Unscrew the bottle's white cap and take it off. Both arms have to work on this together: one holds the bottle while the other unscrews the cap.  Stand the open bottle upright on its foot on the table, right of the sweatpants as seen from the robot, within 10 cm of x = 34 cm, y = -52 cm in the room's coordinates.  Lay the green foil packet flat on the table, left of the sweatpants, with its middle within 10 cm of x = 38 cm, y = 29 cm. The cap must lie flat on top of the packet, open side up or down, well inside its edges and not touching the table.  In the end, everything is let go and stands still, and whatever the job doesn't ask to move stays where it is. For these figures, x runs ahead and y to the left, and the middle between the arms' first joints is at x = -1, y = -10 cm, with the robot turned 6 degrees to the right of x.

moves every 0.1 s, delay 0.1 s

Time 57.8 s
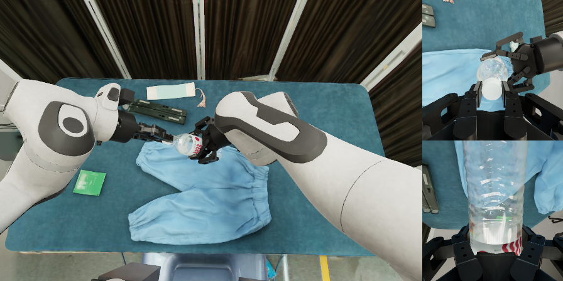C568 R486673313426567493510500400060e562563226 L472651312566575507575435487027e424550201

R499498500 L504503501450445494490
R499498500 L504503501463459496490
R498498500 L504503501462458495490
R498498500 L504503501458453495490
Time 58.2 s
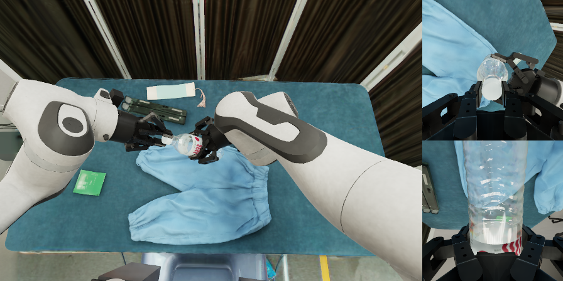C568 R486673313426567493510500400060e562563225 L472651312566575507562441552027e425550201

R498498500 L504503501452446494490
R499498500 L504503501451445494490
R499498500 L504502501463459495490
R499498500 L504502501477475497490
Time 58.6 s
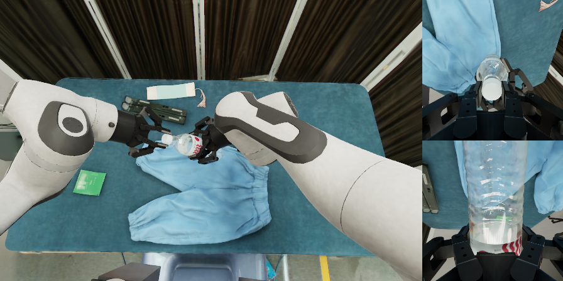C568 R486673313426567493510500400060e562563225 L471651312566575507521472594027e425550201

L504502502489488498490
L504502502494494499490
L505502502496497499490
L505502502497498499490
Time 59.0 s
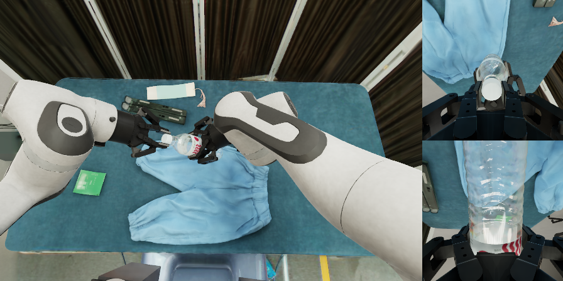C568 R486673313426567493510500401060e563563225 L471651312566575507507484599027e426550201

L505502502498498499490
L505502502
L504503502
L504503501
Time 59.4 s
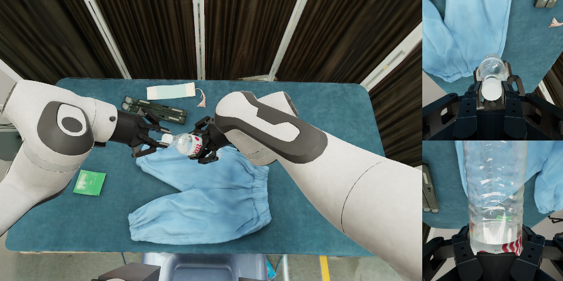C568 R486673313426567493510500400060e563563225 L472651312566575507505486599027e426550201

L503503501
L503503502
L502503502
L501503502
